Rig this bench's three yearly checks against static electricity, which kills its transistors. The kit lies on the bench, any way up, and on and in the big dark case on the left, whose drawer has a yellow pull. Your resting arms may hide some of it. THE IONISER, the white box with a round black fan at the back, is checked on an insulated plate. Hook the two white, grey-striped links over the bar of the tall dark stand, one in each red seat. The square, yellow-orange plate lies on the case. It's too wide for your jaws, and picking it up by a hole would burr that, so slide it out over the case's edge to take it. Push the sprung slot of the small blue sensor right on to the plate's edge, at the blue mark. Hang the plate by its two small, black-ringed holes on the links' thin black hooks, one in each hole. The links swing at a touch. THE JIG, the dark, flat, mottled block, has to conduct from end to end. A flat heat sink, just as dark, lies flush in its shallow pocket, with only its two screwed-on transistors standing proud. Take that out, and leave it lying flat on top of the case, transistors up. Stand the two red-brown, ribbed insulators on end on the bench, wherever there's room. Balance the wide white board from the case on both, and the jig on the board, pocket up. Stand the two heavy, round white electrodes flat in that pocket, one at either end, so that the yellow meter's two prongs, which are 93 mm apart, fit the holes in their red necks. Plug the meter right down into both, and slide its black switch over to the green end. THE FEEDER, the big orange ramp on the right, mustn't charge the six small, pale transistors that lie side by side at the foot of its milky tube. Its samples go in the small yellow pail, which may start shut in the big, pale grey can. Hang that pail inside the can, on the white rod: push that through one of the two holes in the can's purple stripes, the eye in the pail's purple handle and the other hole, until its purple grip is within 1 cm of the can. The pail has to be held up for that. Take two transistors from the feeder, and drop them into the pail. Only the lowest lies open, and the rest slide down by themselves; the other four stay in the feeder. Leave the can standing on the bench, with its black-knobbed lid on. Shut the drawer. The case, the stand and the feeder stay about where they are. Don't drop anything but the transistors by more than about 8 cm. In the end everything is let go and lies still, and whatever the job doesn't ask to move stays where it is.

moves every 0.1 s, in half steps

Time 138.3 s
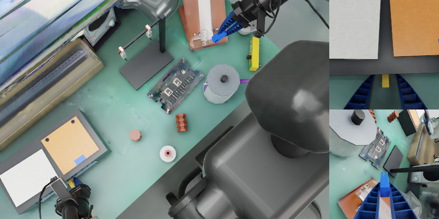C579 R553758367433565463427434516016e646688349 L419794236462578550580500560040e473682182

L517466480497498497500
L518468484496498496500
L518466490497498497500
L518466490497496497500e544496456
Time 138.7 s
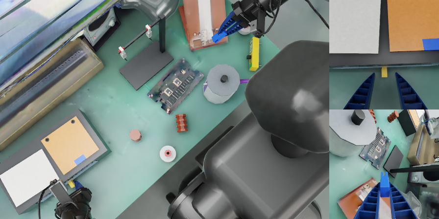C579 R553758367433565463427434516016e646688349 L422787234464580548580500560040e477676176

L530444498493492493500e564498443
L541420504491490490500e550468454
L533418516488494492500
L530434522488496492500
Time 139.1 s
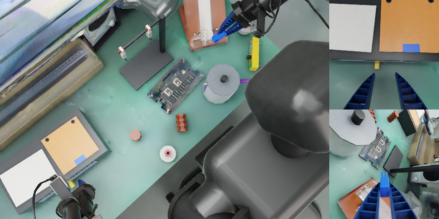C579 R553758367433565463427434516016e646688349 L429773236467585540576499565040e484672169

L516454539491502492516
L507472553491508492516e451470535
L495486558492508494509e448486544
L492498555492508494500
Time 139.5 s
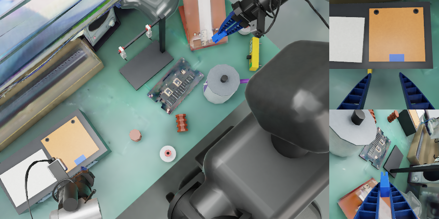C579 R553758367433565463427434516016e646688349 L430768246473589536578498562056e477669174

L488502553493506495500
L485500556493506495500
L484500560493504495500
L478500562493502495500
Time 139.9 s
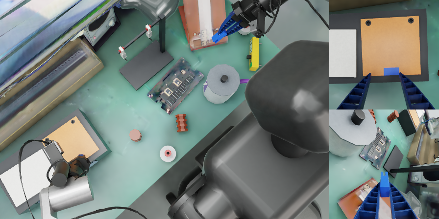C579 R553758367433565463427434516016e646688349 L427769257478592531580499560056e471677183

L478500565493500495500
L476500564492500494500
L462504584489500491500
L448508602484498488500
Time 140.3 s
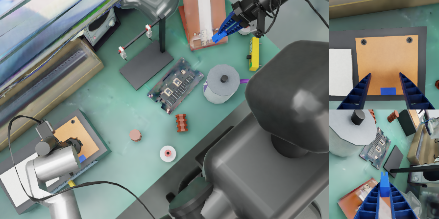C579 R553758367433565463427434516016e646688349 L420770270483596522580500560056e465688199

L458504585488498489500
L468502555491500492500
L472510532489500494500
L475510535491500492500
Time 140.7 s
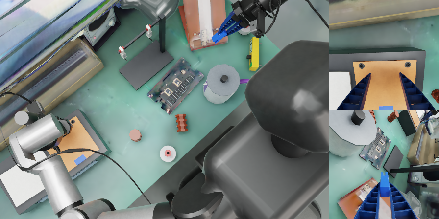C579 R553758367433565463427434516016e646688349 L413772282489598515580500560056e461692222

L472514532491500492500
L471518531491498492500
L481522524493498495500
L489522518
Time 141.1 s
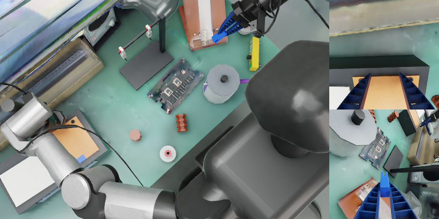C579 R553758367433565463427434516016e646688349 L408776287493599510580499560056e462691240

L496514504
hold
hold
hold
L503506495
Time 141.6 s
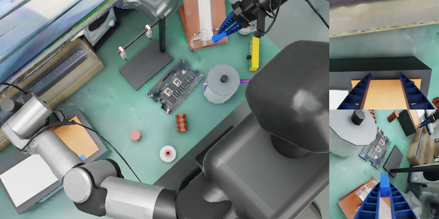C579 R553758367433565463427434516016e646688349 L408777288493599510580499560056e463691243

L508512491
L508516488
L504514489
L505510490
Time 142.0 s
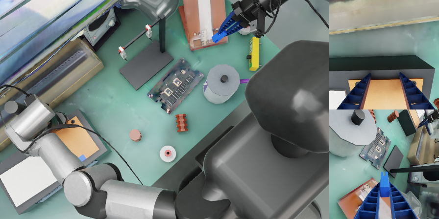C579 R553758367433565463427434516016e646688349 L409780286493599510580500560056e463693240

L506508489500498500500
L507506483500496500500
L508506479499494499500
L509506476499494499500
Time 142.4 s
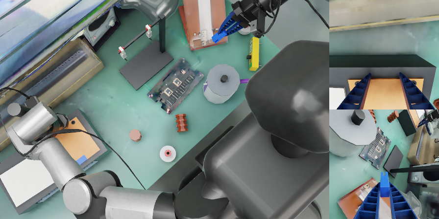C579 R553758367433565463427434516016e646688349 L410780285492599511578500563056e463694236

L509506476499494499500
L510506475499492499500
L512506474497492497500
L513506470496492498500
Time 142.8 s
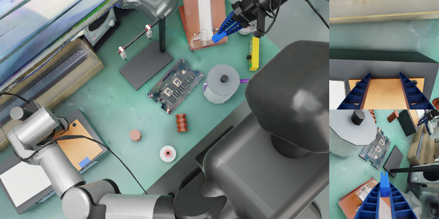C579 R553758367433565463427434516016e646688349 L411780281491599510574499567056e462694230

L513506467497490500500
L513506467499490499500
L512506468499490499500
L512506468499490499500
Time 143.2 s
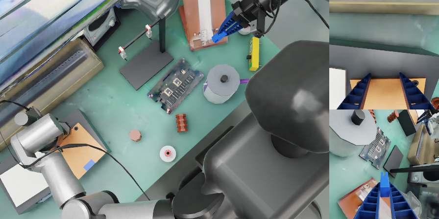C579 R553758367433565463427434516016e646688349 L413780277490599510569499572056e462695224

L512506468497490497500
L510506475497494497500
L510506478497494500500
L511506477497492500500
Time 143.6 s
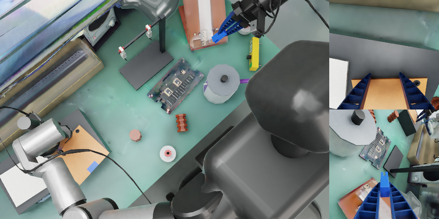C579 R553758367433565463427434516016e646688349 L414780273490599509565500576056e462695219

L510506475499494499500
L509506476499494499500
L509506476497494497500
L510506478497494497500
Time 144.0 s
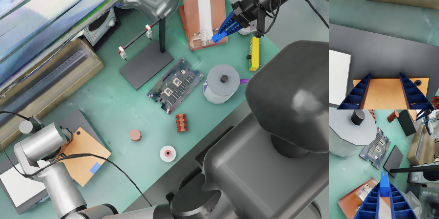C579 R553758367433565463427434516016e646688349 L415780270490599509562499578056e463695216

L508506482
L502498493
L499492501
L497480503
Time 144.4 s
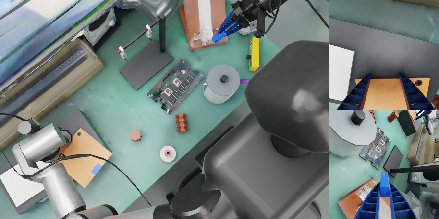C579 R553758367433565463427434516016e646688349 L415779269491599507561500579056e462694216

L501472504
L499480501
L497492503
hold
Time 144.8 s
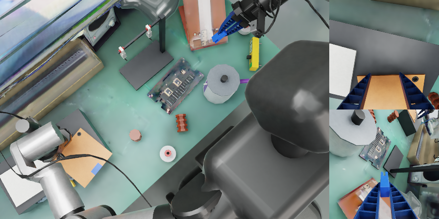C579 R553758367433565463427434516016e646688349 L415776270491599507561500579056e462693214

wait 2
L503496495504506507500
L504494489508514512500
L509492474514526522500
L511490467519534531500
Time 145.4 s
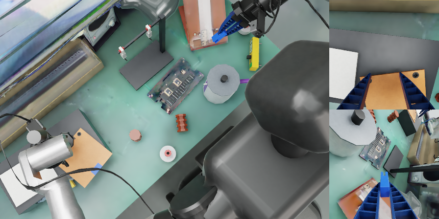C579 R553758367433565463427434516016e646688349 L415773268479596519572502570056e465690202

L518490454520540535500
L523488450523544538500
L526488439517546541478
L530494431513546542478
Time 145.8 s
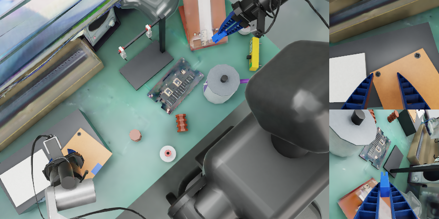C579 R553758367433565463427434516016e646688349 L418769260462581545588517544041e474680180

L533494426510546545488
L536496417506546546500
L537498422504544544500
L534498424503542546500
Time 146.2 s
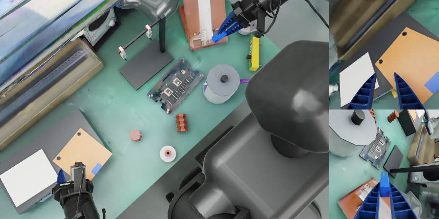C579 R553758367433565463427434516016e646688349 L425766247456563564587548513035e490679166

L537502433501542547500
L536506441501542547500
L538510453501542547500
L539512460501542547500
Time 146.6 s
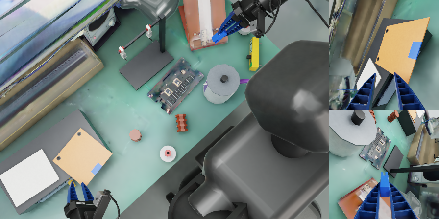C579 R553758367433565463427434516016e646688349 L433767237461546579564576488035e503688163

L539516471501544547500
L534520478501544547500
L526528496503540543500e498574540
L519532510503536540500e483576553
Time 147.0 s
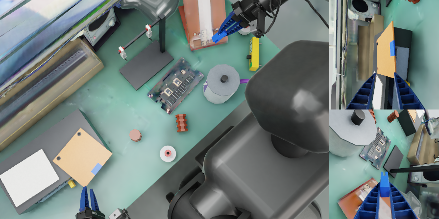C579 R553758367433565463427434516016e646688349 L441772233475534591528592473035e504700169

L509526519504528534500
L504526520504524526500
L506522516502518517500
L503514513502512511500
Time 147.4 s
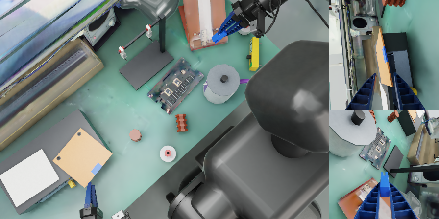C579 R553758367433565463427434516016e646688349 L442776236484528595506596472035e498709178

L504506507501506504500
L501504504
hold
hold
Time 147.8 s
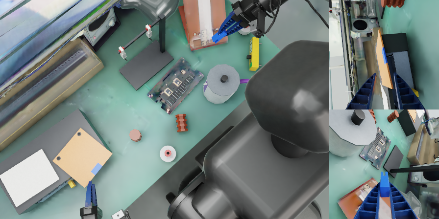C579 R553758367433565463427434516016e646688349 L442776237485528595505596473035e496710180

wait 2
L500508516
L498512534
L495514552501502501500
L495514555
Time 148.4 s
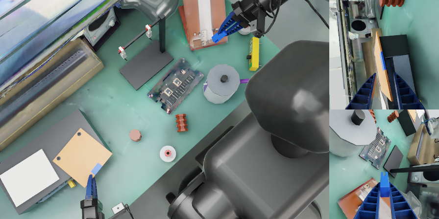C579 R553758367433565463427434516016e646688349 L441779244485528595505596472035e496712182

L496512544
L498508531
L499504517
L499500508
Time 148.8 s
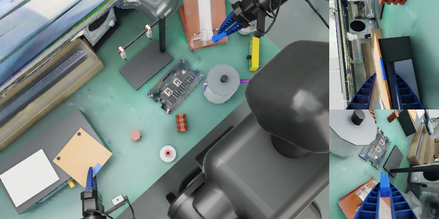C579 R553758367433565463427434516016e646688349 L441780249486528595504596472035e495714184

L500500503501500501479
L501500501501500501479
L500500500500500500488
hold
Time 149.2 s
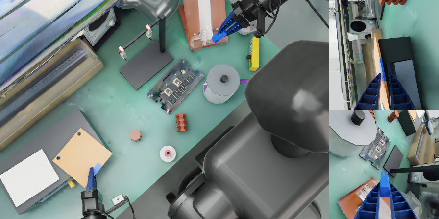C579 R553758367433565463427434516016e646688349 L441780250486527595504596473016e496714185

hold
hold
L500490503500500500485
L500480503500500500485
L500476503499500501488
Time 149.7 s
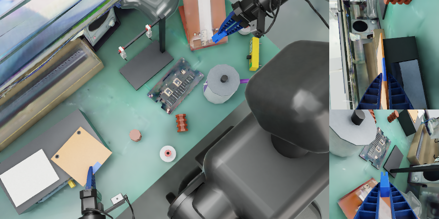C579 R553758367433565463427434516016e646688349 L441777251486527595503596474011e496712182

L501476501497498500490
L501468499497498500492
L500462497500500500493e519482473
L500470494500500500495e515488481
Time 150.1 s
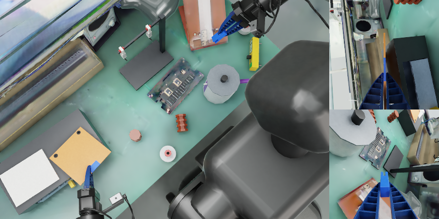C579 R553758367433565463427434516016e646688349 L441770251485527595504596473004e499708177

L500478494
L502490496
L500492500
hold
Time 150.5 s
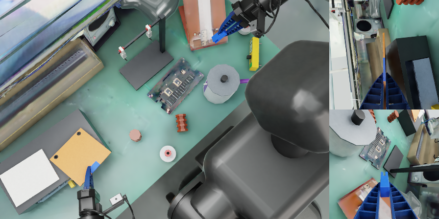C579 R553758367433565463427434516016e646688349 L441768251485528595504596473004e500707175

hold
L497498500
L497498500
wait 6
L493490514499500499498
L485480529
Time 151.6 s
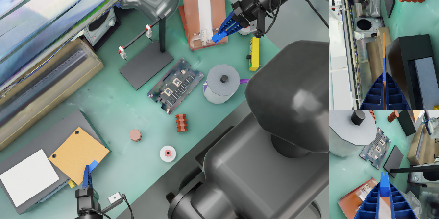C579 R553758367433565463427434516016e646688349 L439767253485528595505596472004e499706175

L477464555496502498498
L469454573495502497498
L462438593496504498498
L460438600495502497498
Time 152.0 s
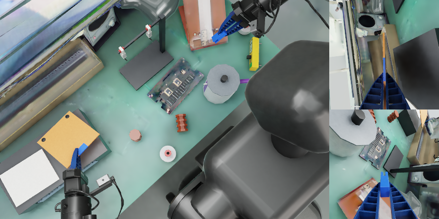C579 R553758367433565463427434516016e646688349 L431757268485532594508595469004e491700175

L457434602493500498498
L455438601493496498498
L449444596493482501498e450472528
L445452591494468502498e451468530
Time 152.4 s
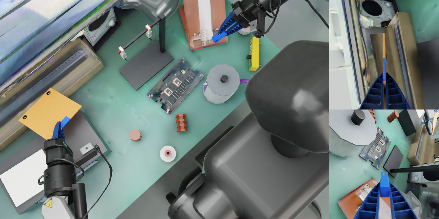C579 R553758367433565463427434516016e646688349 L419744287475537589514593465004e479693181

L453460576496462504498
L462474563496460504498
L480490544496460504498
L494498532497460505498
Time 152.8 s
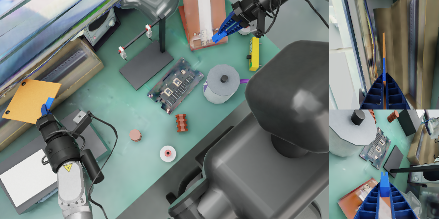C579 R553758367433565463427434516016e646688349 L410739298446538576521593469004e469686189

L515512514497460505498
L532520503501462504498e502552536
L558538484502456506498e525588534
L573548471502450509498
